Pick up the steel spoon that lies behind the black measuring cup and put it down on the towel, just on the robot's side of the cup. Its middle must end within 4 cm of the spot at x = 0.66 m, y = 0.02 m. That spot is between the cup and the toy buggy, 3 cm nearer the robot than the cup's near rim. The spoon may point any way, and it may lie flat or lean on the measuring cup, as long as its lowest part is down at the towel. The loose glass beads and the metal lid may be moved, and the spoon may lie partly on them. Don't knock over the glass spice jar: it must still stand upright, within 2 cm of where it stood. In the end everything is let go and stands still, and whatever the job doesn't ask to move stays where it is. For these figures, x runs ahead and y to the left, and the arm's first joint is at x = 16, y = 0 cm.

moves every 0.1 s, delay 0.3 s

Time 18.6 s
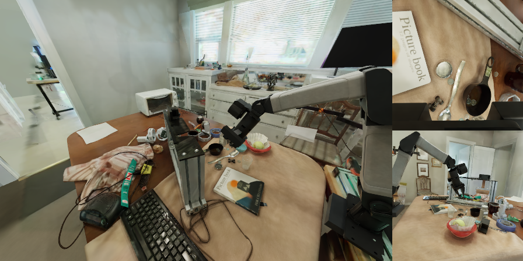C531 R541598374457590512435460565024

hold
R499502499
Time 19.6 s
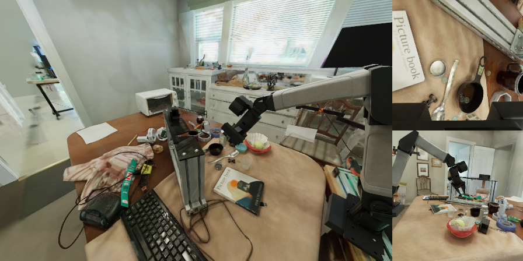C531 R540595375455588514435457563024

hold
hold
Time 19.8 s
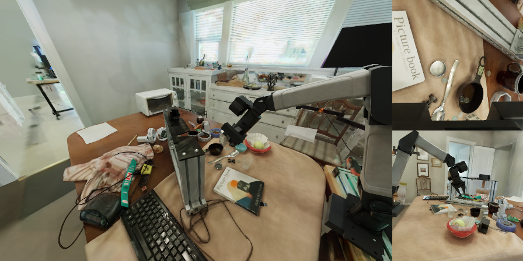C531 R540595375455588514435457563024

R500502500
hold
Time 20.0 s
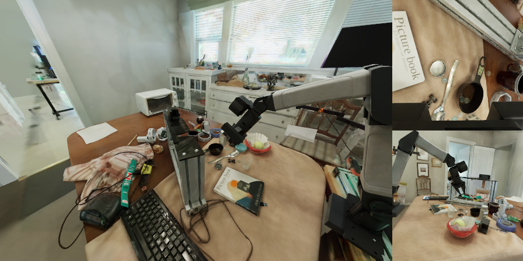C531 R540595375455588514435457563024

hold
hold
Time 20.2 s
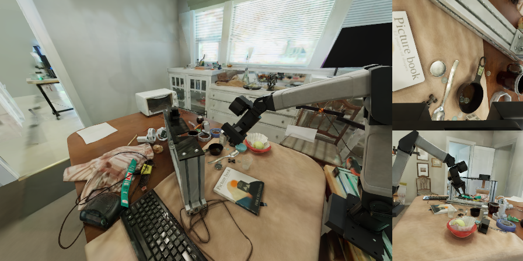C531 R540595375455588514435457563024

done
